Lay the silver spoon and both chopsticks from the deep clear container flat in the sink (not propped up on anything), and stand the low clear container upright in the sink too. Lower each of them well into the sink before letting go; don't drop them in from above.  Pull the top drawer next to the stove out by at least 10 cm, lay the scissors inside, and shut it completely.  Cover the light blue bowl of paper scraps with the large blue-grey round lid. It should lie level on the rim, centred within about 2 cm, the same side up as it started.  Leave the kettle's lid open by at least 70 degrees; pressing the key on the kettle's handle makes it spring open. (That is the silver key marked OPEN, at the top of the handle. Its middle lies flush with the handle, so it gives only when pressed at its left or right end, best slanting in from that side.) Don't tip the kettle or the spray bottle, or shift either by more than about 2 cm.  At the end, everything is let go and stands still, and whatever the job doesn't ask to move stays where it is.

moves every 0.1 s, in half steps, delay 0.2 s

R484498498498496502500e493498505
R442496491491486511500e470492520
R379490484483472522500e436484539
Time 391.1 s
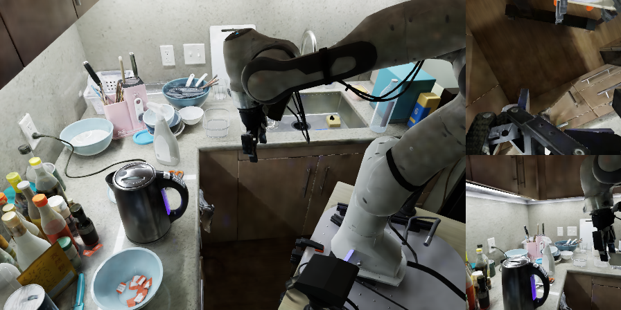C538 R520637422520598496465503406088e614547378

R313486476472458534500e397478560
R260484473467450541500e357480577
R231490477468446545500e328486585
R297498488476462529500e360494567
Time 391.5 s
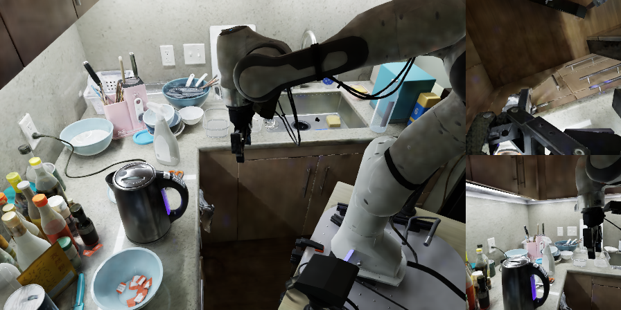C538 R505636419508599492479494402088e608546381

R299506490480462531500e355504561
R305506489482464533500e364514552
R311502489486466534500e375520545
R350500492490474528500e398520536
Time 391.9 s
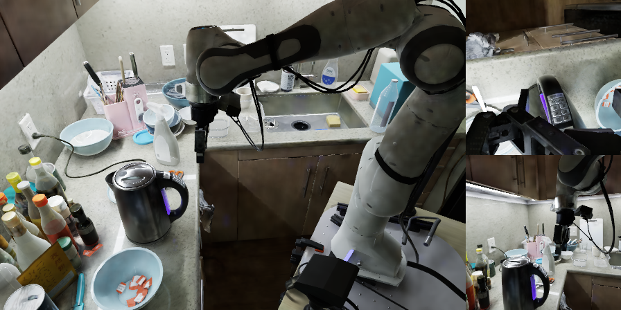C538 R474636416493598480503480402088e590544390

R401498497494484517500e430516523
R444494501495490511500
R468488502497494506500
R478486501497496506500
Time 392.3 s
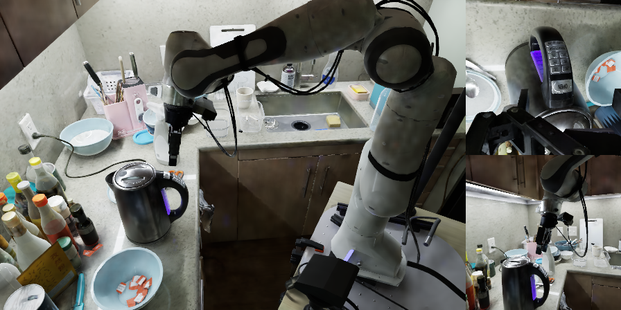C538 R455638415484595475517477404088e577546395

R482486500
R486490500
R488492500
R492498501
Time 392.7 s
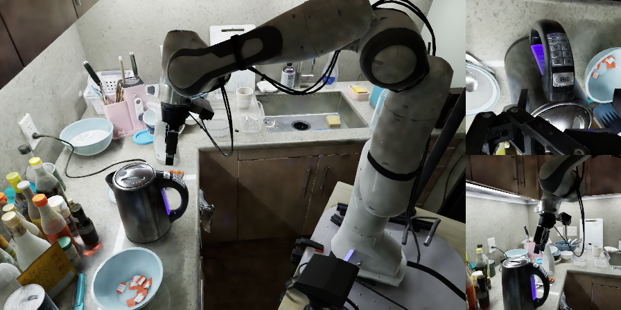C538 R453637415483595474519477405088e576547395

R494500499
hold
hold
hold
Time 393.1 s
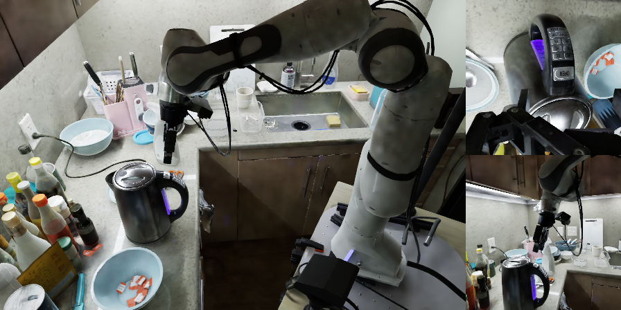C538 R452637415482595473520477405088e575547396

hold
hold
R500512500498500512460
R498526498493500525460
R502528500495500523460
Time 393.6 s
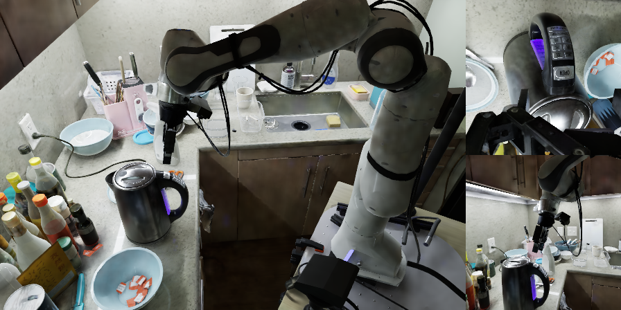C538 R451637414481594472520476405085e575547396

R514534500496500519460
R518528498500500514460
R518522496500500514460
R520516495501500510460
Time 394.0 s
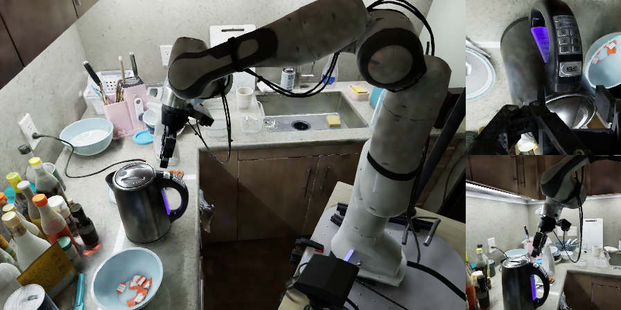C538 R449641415472591469523475406052e575547396

R520514495501500508462
R518514496503500506471
R518516496503502504481
R518518496502502502490
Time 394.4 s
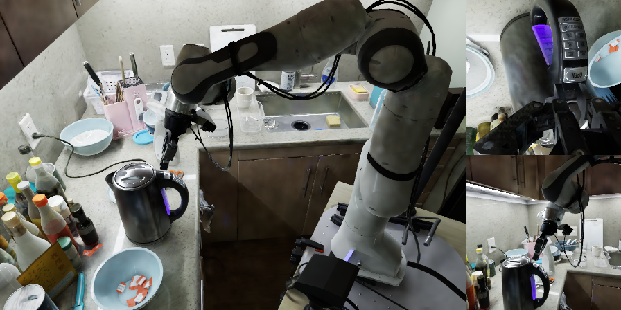C538 R448644415468589468525475406015e575547396

R515514494
R514510496
R514506496
R512504496
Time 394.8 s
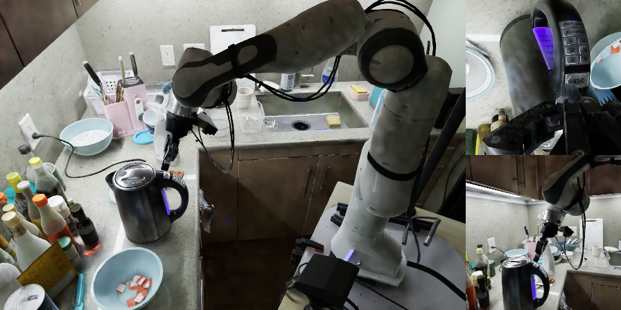C538 R449646415468589468524475406000e575547396

R512504496
R512504496
R512502496
R512500496
R508496497
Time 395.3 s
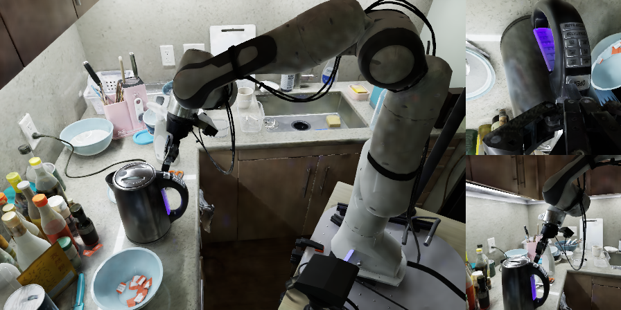C538 R449647415467589469524476406000e576547395

R506496497
R502496498
hold
hold
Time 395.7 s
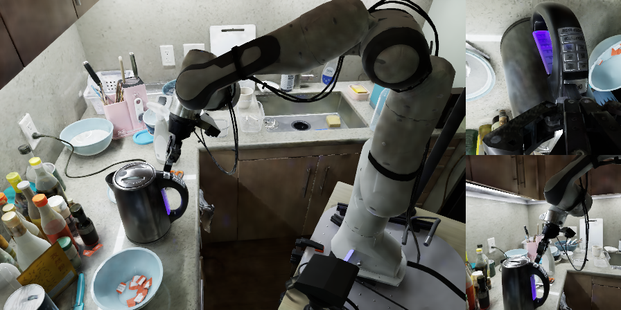C538 R451646414467589469524476406000e577547395

R498502500
R498502500
R496502503
R496502503
R496502503
R498502502
R498502502
R498502502
R498502502
R498502502
R496502503
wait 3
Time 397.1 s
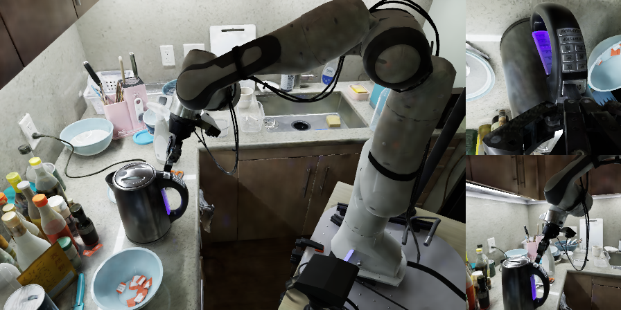C538 R451646414467589469524476406000e577546395

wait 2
R496506501
R496514501
R498522500
R498528500
R498530498
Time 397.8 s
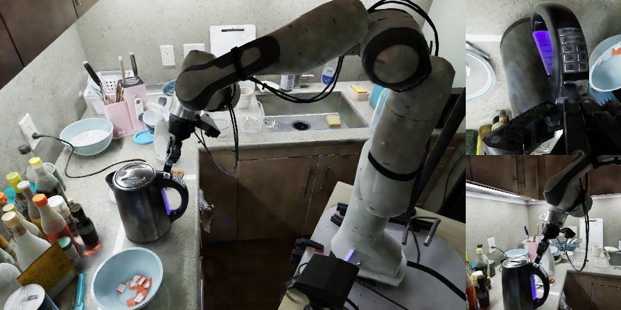C538 R450647414467589469524476406000e576547395

R500534498
R502534498
R502534498
R508502513501496490538
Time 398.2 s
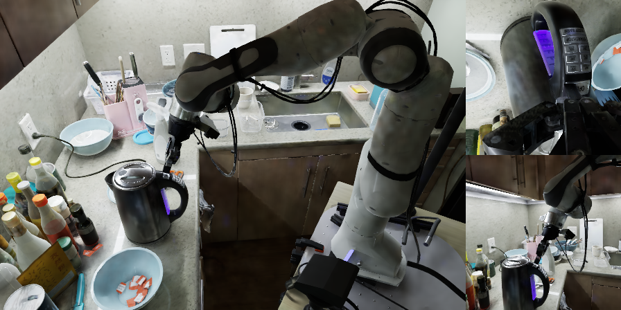C538 R450648414466589469524476406000e576547395

R512470529500492484538
R514474557498488468535
R511484585497486458526
R506498578499490462517
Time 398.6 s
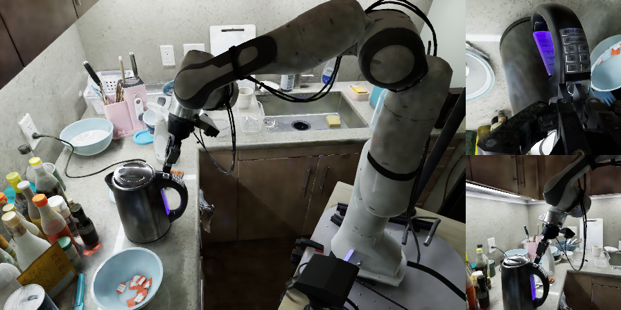C538 R450646415469589467525475407016e574547396

R495526583503492461508
R491546582509492459500
R492544566509494462500
R484552563514498466500
